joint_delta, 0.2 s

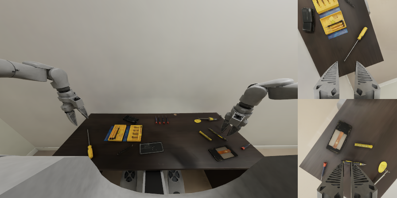R joints 45 -84 -150 -83 -13 38 61, 158 -531 75, 3 -2 -100, 79 61 1, 26. L joints -49 68 157 -75 -12 -25 -68, 213 520 149, 0 0 -100, -93 36 0, 69. Base. Camera -239 23 592, 86 0 -50, 0 -100 0

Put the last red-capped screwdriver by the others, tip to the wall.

R524465482581499541508501 L500500500500500500500501
